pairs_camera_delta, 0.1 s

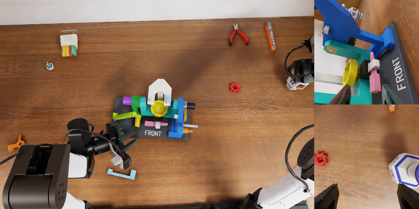R 446 -109 827, -16 -12 98, 98 -14 14, 63. L -67 94 845, 91 -25 32, -5 72 69, 34. Camera 906, 1 -36 -93

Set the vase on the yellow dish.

R: position x=+38 y=-9 z=-10 rotation rx=+0.9 ry=+6.2 rz=+6.5 grip=+1 | L: position x=+0 y=+0 z=+0 rotation rx=+0.1 ry=+0.0 rz=+0.0 grip=+1
